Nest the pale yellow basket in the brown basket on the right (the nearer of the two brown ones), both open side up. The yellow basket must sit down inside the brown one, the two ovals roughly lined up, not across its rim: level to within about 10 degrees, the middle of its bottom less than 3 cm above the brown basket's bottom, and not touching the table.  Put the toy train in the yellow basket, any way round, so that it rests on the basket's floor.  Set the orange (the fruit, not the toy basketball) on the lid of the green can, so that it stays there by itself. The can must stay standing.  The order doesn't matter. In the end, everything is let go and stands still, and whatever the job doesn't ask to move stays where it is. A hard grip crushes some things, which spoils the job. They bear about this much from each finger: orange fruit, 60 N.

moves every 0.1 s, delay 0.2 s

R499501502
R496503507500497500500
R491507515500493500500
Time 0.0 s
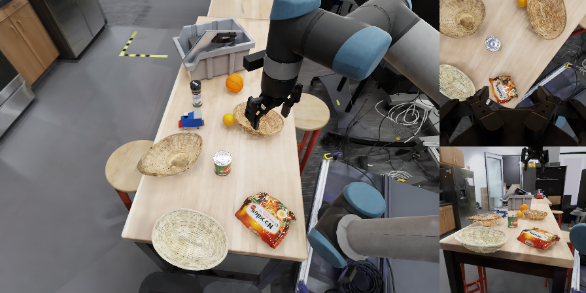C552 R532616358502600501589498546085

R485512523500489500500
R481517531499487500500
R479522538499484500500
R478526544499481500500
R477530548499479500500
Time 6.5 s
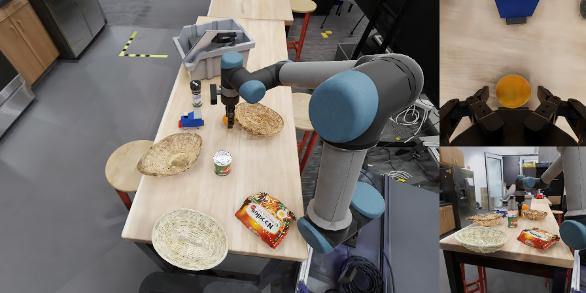C552 R509691430500600500494500600085

R500500500500499500460
R500500500500499500460
R500500500500500500460
R500500500500500500460
R500500500500500500460
R500500500500500500460
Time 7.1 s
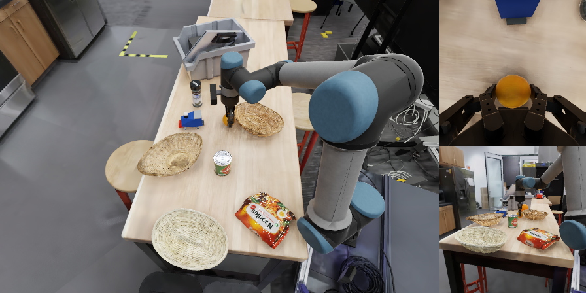C552 R509691430500600500494500600055

R500500500500500500460
R500500500500500500460
hold
hold
hold
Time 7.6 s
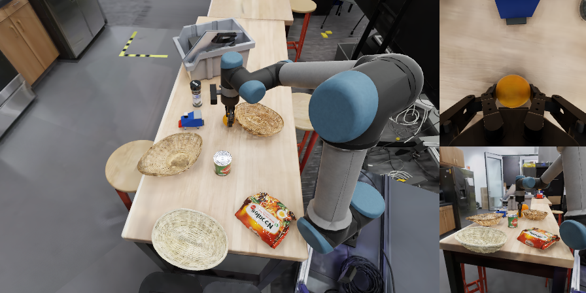C552 R509691430500600500494500600053

hold
R494498499
R489496498
R484494498
R487494498
R490490499
R493487500
R494483500
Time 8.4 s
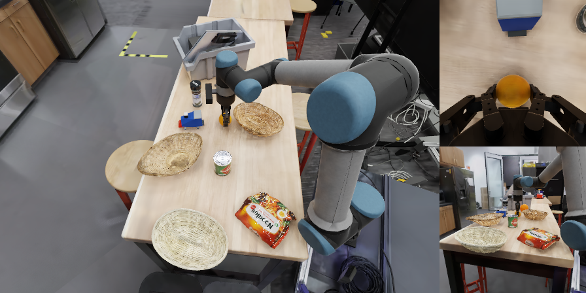C552 R505689429500600500494500600053

R494481500
R495479500
R495482501
R496481501
R497481501
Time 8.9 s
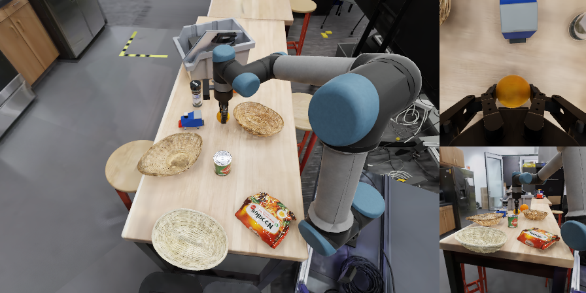C552 R503683429501600499494501600053

R498478501
R499478501
R499482500
R499488500
R499493501
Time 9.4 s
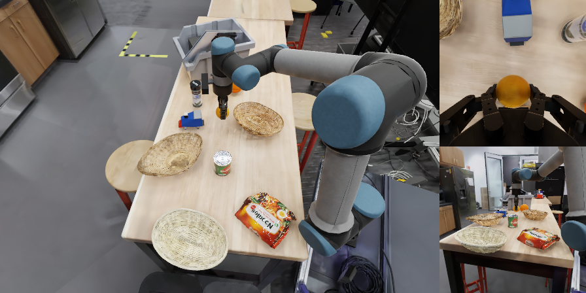C552 R502677429501600499494501600053

R499494501
R499495501
R499495501
R499495501
R499497500
hold
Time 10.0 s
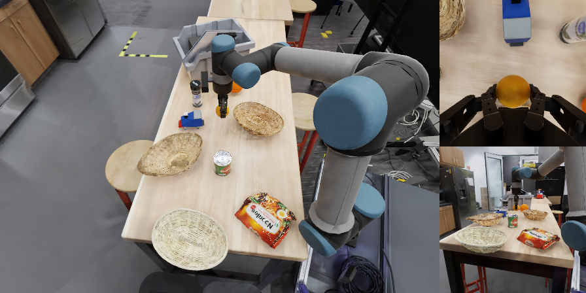C552 R502675429500600500494500600053

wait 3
R496494483
R490482439
R488470386
R496467354
R502479401
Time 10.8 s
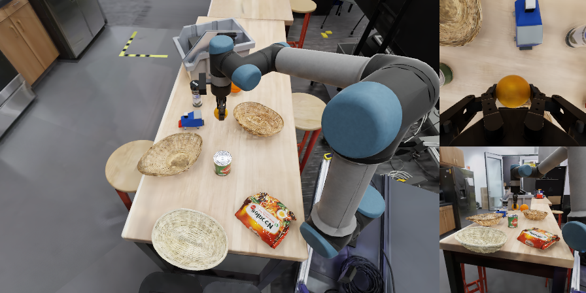C552 R499669411500600500494500600053

R510487417
R511493443
R510495452
R503499488
hold
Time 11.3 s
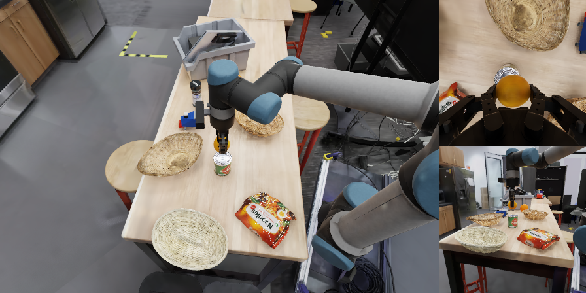C552 R502661372500600500494500600053

hold
R501502500
R501502500
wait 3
R500505500
R501508500
R501511500
R501509501
R501509501
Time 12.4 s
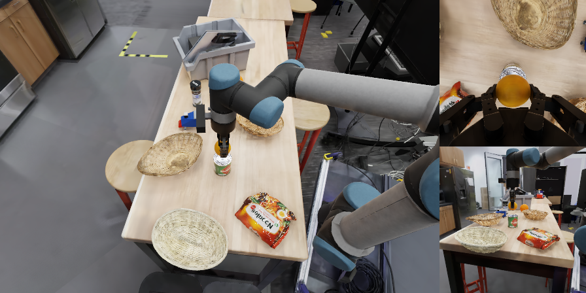C552 R502664371500600500494500600053

R501508501
R501506500
R500505501
R500505501
R500506501
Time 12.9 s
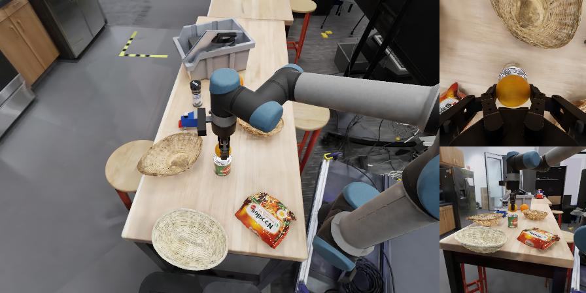C552 R502666372500600500494500600053

R500505500
R500505500
R500505500
R500505500
R500504500
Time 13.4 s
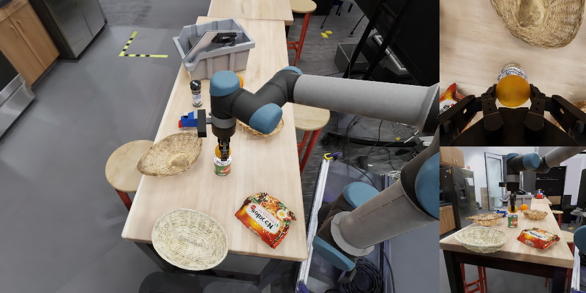C552 R502668372500600500494500600053

R500503500
R500503500
R500503500
R500504500
R500504500
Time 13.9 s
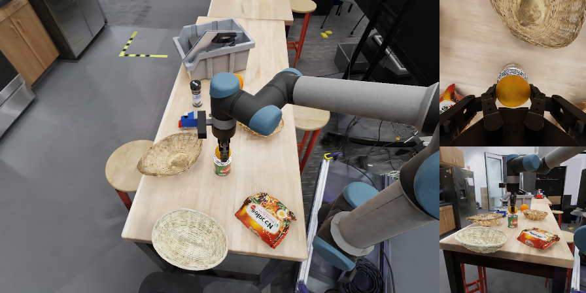C552 R502670372500600500494500600053

R500504500
R500503500
R500503500
R500503500
R500503500
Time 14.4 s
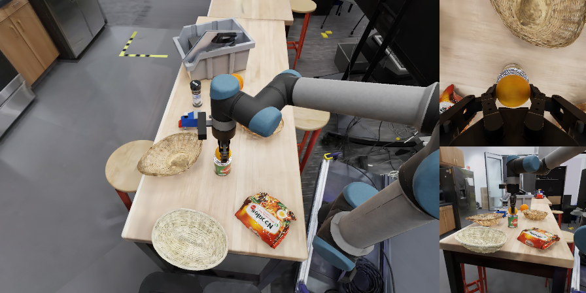C552 R503671372500600500494500600053

R500502500
hold
hold
hold
R500501500500500500532
R500501500500500500532
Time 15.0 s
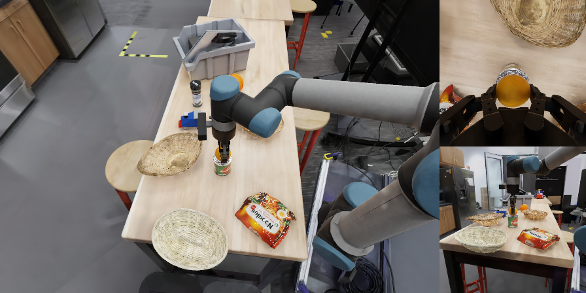C552 R503671372500600500494500600053

R500501500500500500532
R500500500500500500526
R500500500500500500515
hold
hold
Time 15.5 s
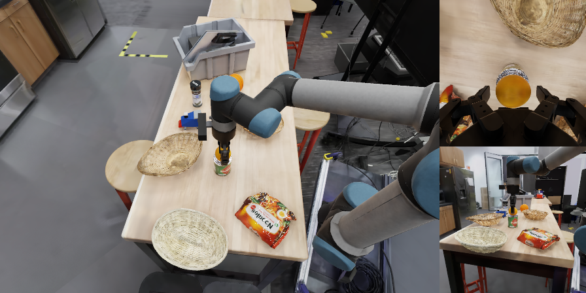C552 R503672372500600500494500600085

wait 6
R500494500
R500488500
R500483501
R500486501
R500485501
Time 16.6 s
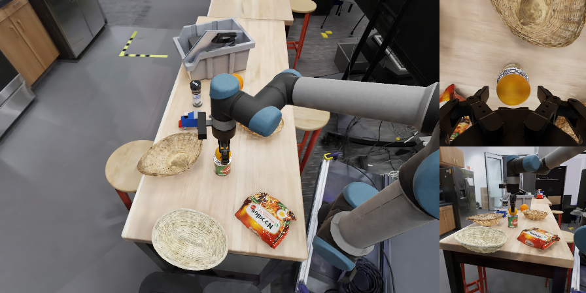C552 R503669371500600500494500600085

R500484500
R499480500
R499480501
R499480501
R500480500
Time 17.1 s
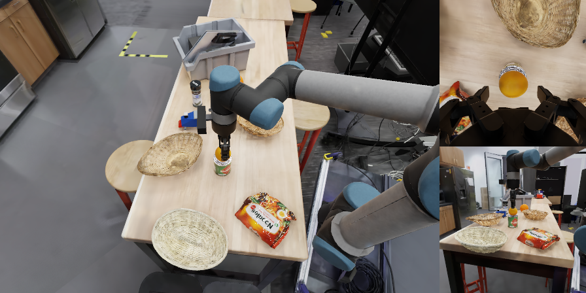C552 R503663372501600500494500600085

R500480500
R500483500
R500489500
R500494500
R500496500
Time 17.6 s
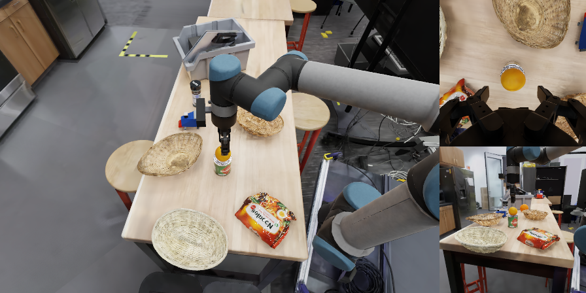C552 R503656372501600500494500600085

R499497501
R499497500
R499497500
hold
hold
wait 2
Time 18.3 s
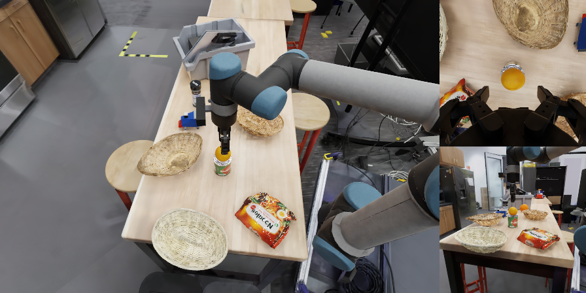C552 R502656372500600500494500600085

R499500499
R495501495500501499500
R489501488500503497500
R483503480501504495500
R478504474502505494500
R474506467504506493500
R470507460505507493500
R468509453507508492500
